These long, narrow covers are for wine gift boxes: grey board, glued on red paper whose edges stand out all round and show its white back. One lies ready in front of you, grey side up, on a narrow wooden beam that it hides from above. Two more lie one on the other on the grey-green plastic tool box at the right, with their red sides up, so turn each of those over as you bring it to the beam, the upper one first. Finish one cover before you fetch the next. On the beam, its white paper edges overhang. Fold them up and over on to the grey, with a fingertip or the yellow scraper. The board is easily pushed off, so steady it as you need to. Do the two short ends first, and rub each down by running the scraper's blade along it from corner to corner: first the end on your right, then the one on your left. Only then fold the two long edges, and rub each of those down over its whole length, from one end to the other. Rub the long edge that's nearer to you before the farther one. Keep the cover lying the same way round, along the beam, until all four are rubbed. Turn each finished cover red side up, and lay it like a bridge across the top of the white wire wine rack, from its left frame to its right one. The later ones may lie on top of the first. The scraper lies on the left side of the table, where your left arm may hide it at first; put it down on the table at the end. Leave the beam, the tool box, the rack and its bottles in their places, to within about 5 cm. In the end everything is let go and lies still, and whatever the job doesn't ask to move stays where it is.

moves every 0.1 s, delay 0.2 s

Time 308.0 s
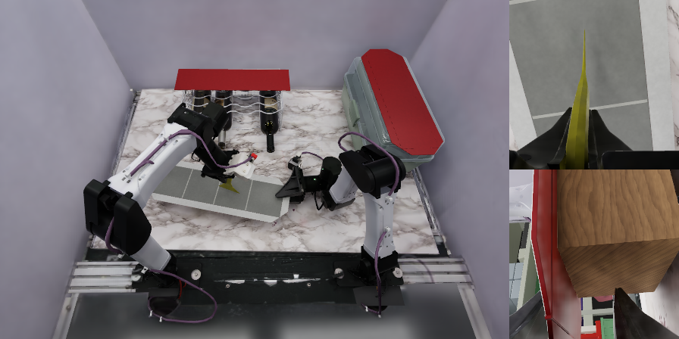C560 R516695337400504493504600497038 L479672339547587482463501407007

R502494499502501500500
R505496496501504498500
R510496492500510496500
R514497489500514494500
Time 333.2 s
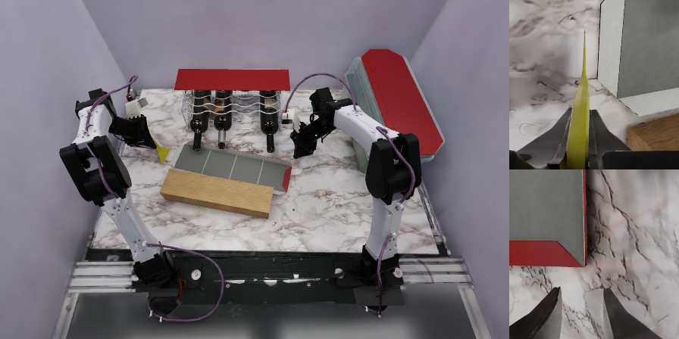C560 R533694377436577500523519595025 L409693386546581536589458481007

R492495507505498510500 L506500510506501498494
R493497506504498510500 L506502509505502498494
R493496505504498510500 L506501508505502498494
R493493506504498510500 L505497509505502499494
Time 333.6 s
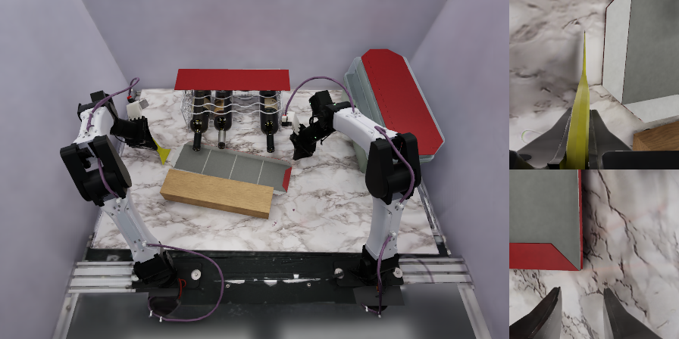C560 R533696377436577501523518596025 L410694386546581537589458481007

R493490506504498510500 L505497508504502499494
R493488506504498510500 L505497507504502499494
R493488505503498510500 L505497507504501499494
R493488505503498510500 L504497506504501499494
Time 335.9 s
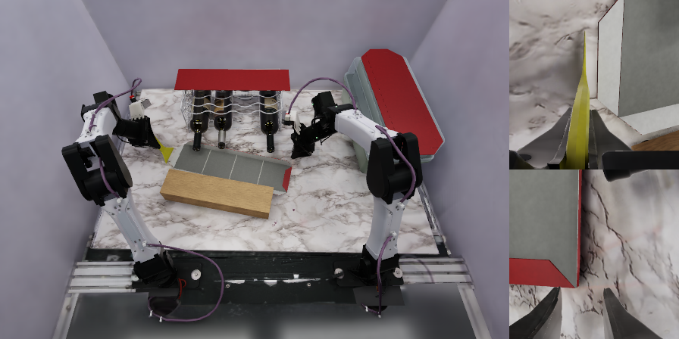C560 R531694378428570502519517597025 L411694388547579539588458478007

hold
hold
hold
L501502500
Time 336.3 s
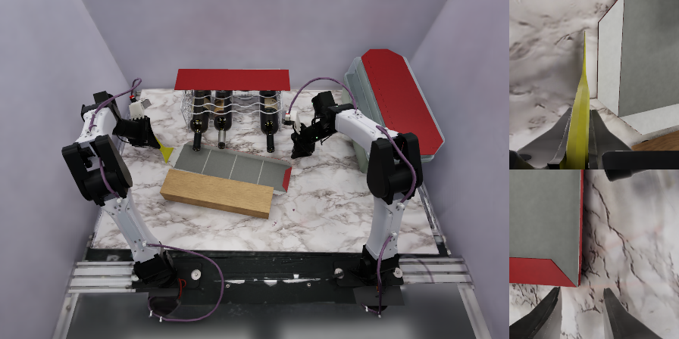C560 R531694378429570502519517597025 L411694388547579539588458478007

L502505500501500500494
L501510499
L500515498499500501494
L504514496
L507512494498500500494
L513512492
L519511491498500499494
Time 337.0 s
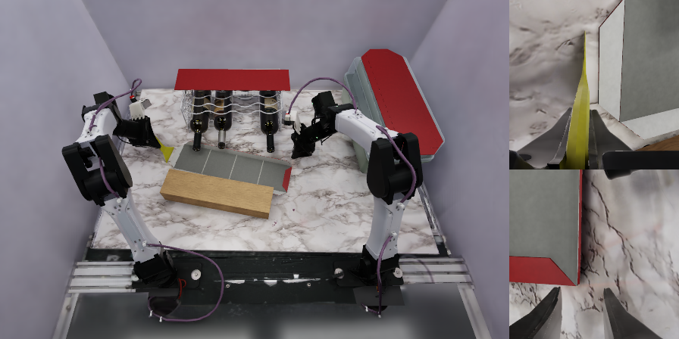C560 R532694378429570502519517597025 L412695389548578540588457478007

L524511490
L526511490
L526511490497500501494
L525510489497499501494
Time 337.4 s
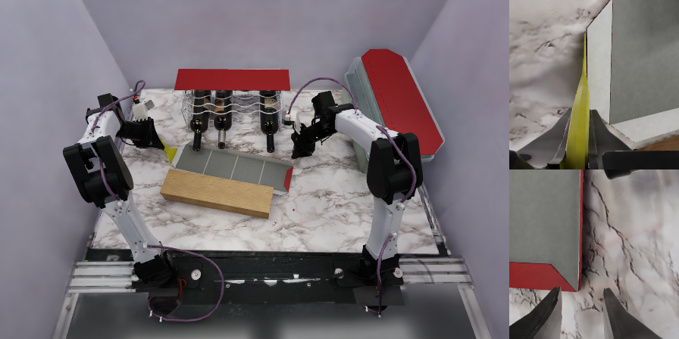C560 R532694378429570502519517597025 L417695387549577541587456478007

L524510489497499502494
L523510489497498502494
L522510490497498503494
L522510490497498503494
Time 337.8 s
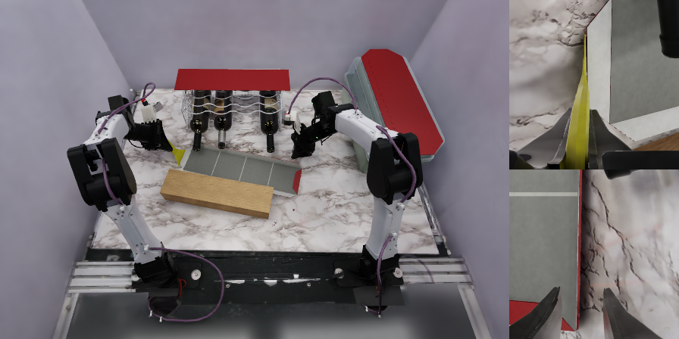C560 R532694378429570502519517597025 L424695385550576540586455477007

L521509490497498503494
L521509490497498503494
L520509490497498503494
L520509490498497503494
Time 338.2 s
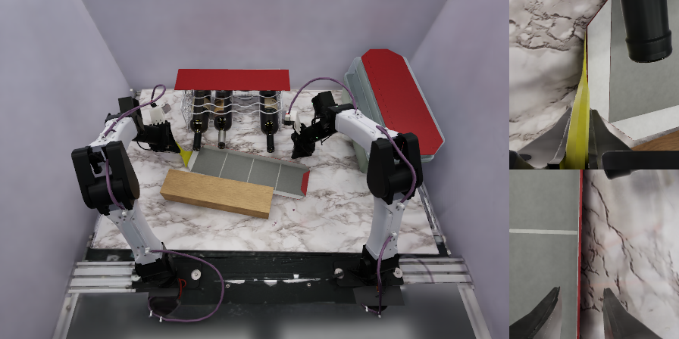C560 R532694378429570502519517597025 L432695383550577540586455478007

L521509489498497503494
L521509489498497503494
L520509491498497503494
L520509492498497503494
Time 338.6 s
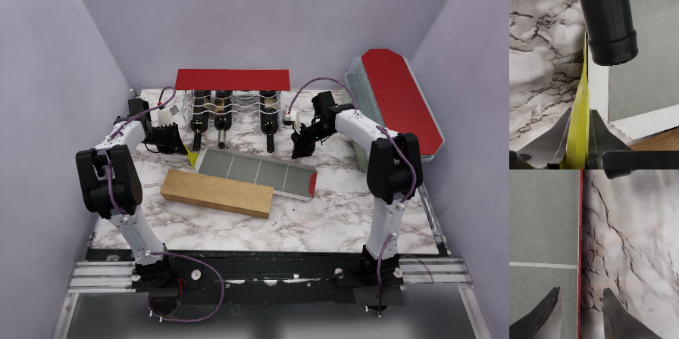C560 R532694378429570502519517597025 L439695381550577540586455478007

L519509492498497503494
L519509491499497503494
L519508491499497503494
L519508491499497503494
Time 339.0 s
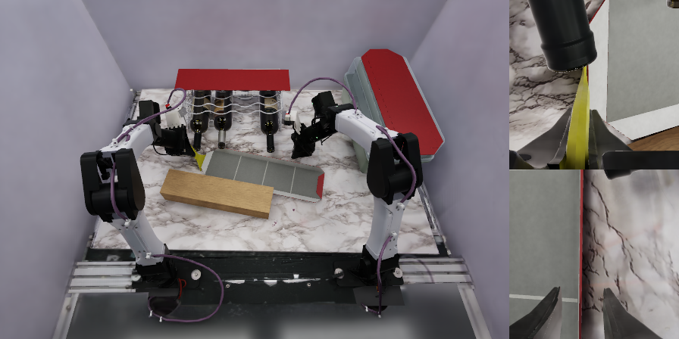C560 R532694378429570502519517597025 L445695379550577539586455479007

L519508492499497503494
L520508493499497503494
L519508493499497503494
L519508494499497503494
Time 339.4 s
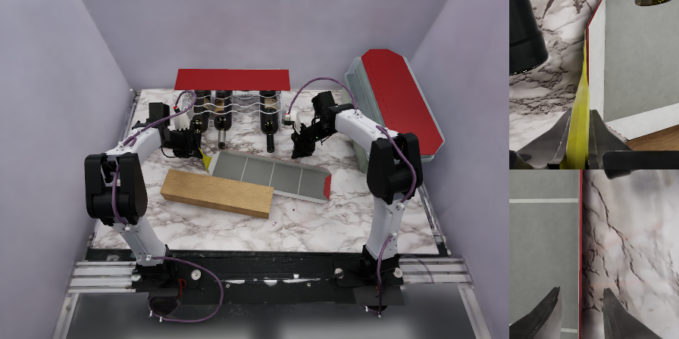C560 R532694378429570502519517597025 L452695377550577539586454479007

L519508494500497503494
L518508494500497504494
L518508494500497504494
L518508494500497504494
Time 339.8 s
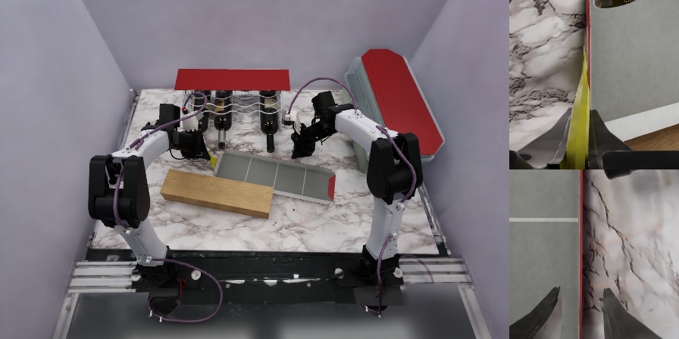C560 R532694378429570502519517597025 L459695376550577539586454479007

L515508495500497503494
L511508496500497503494
L501505499501497503494
L492502501501497504494
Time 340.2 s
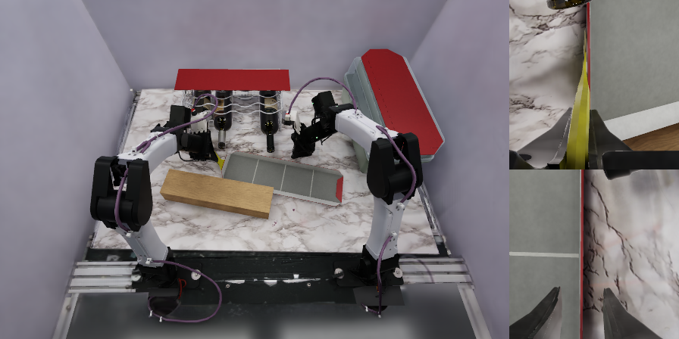C560 R532694378429570502519517597025 L466695374550578538587455479007

L485495503502497504494
L480487505503496504494
L480477505503497504494
L481468507504497504494
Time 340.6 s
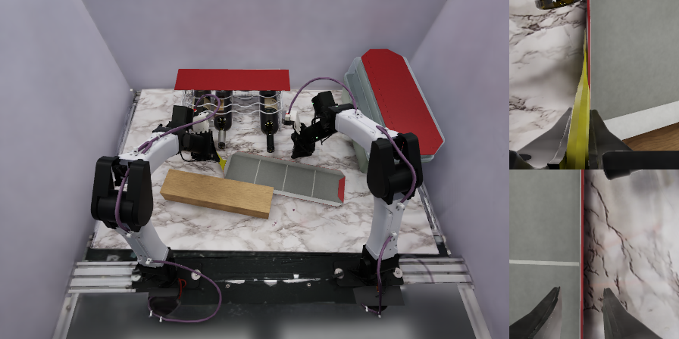C560 R532694378429570502519517597025 L466695374550578538587454481007

L486469507504499504494
L489475503503500504494
L491488500501500504494
L491497499501500504494
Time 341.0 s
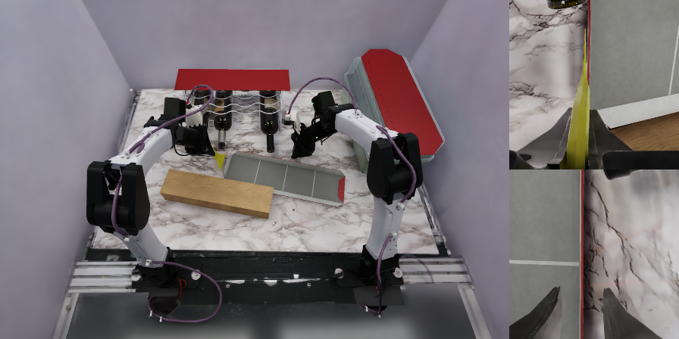C560 R532694378429570502519517597025 L463686376548577541587455481007

L491500500501500503494
L492499503503500503494
L492499504503500503494
L493499504503500503494
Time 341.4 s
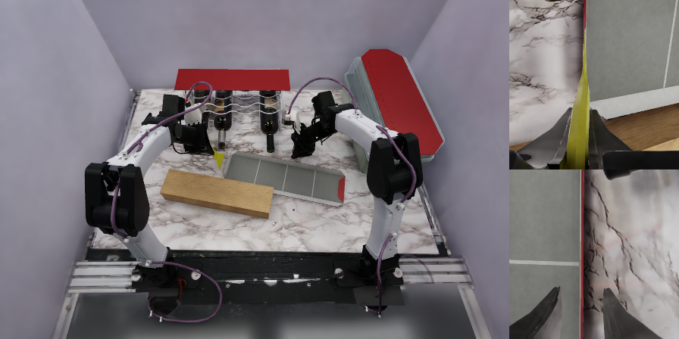C560 R532694378429570502519517597025 L462685375548578539588455483007

L494499504503500503494
L495499503503500503494
L496499503502500502494
L497499503
